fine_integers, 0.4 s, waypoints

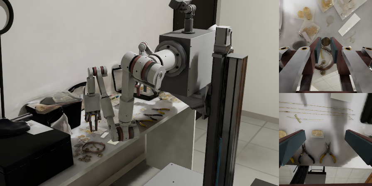R 453 -253 100, 1 0 -100, 7 -100 0, 76. L 397 273 69, 0 0 -100, -54 -84 0, 20. Camera -754 1447 865, 55 -76 -34, -81 -58 0
45254,-25280,9997,31356,1167,124,7632,39682,27319,6949,30132,-8789,-63,1981

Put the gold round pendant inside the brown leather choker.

45051,-25260,9745,31293,1200,-17,7820,39694,29341,6602,31343,-1782,-107,1339
